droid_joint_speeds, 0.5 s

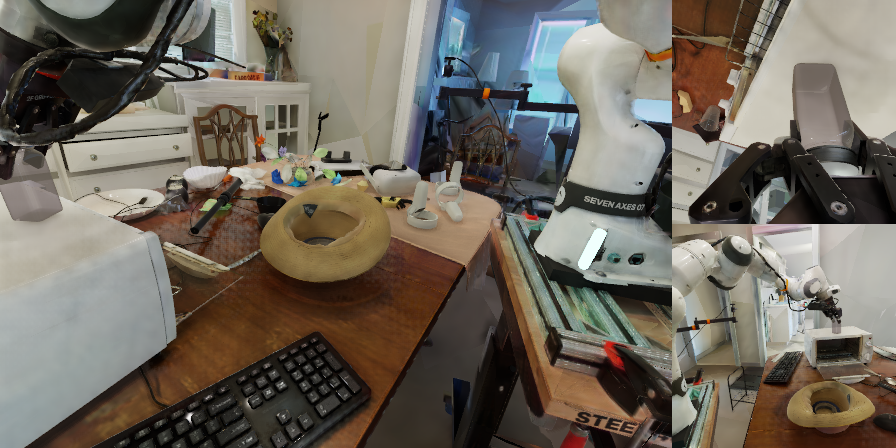R joints 52 57 -37 -69 30 145 2, 784 384 280, 48 7 -87, -24 97 -5, 42. Camera 285 666 414, 24 -88 -42, -95 -30 7

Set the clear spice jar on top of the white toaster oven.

[0.02, -0.03, -0.03, 0.00, -0.03, -0.05, 0.02, 0.18]
